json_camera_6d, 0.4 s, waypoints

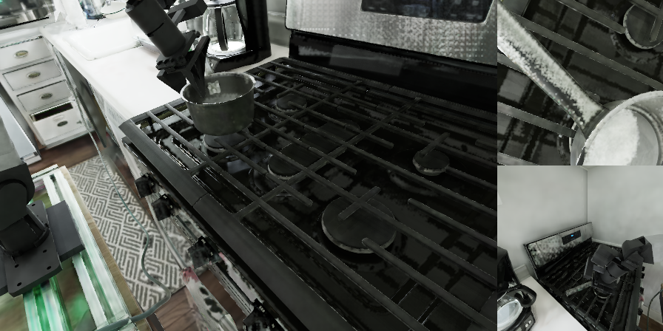R -121 -156 664, 48 52 71, 81 5 -59, 48. Camera 364, -13 -78 -61
{"arm": {"position": [-0.121, -0.156, 0.664], "rotation": [0.339, -0.854, 0.396, 0.807, 0.047, -0.588], "gripper": 0.048}}

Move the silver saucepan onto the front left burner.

{"arm": {"position": [-0.151, -0.227, 0.599], "rotation": [0.333, -0.858, 0.392, 0.814, 0.051, -0.579], "gripper": 0.074}}
